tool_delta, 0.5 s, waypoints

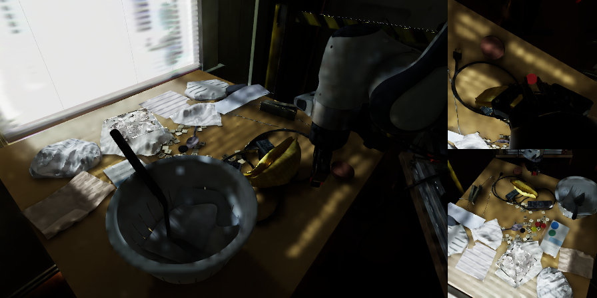R 234 462 455, 4 100 -1, -26 0 -96, 30. Camera 534, 1 64 77, 100 -2 0

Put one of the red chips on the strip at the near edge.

R524496520501495502471
